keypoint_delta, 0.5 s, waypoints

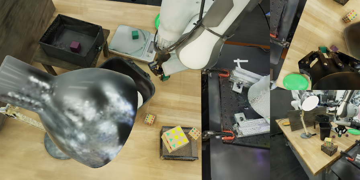R 123 639 381, 3 100 -9, -95 0 -32, 25. Camera 691, 1 90 45, 100 -2 0

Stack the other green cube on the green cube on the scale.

R408433675472501494518501515
